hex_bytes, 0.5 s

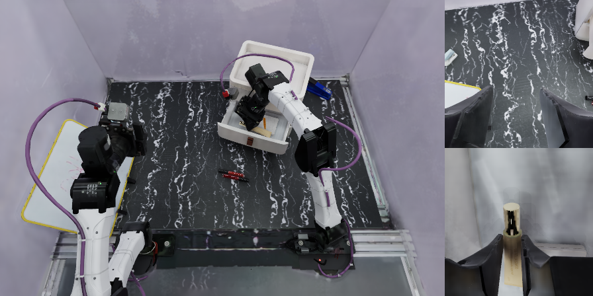R 93 854 593, -42 91 5, 35 11 93, 19. L -257 652 427, 13 31 94, 99 0 -14, 54. Camera 975, -1 87 50, 100 1 0

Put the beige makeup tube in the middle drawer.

8037F97FC800800800EE480080080080080080067C
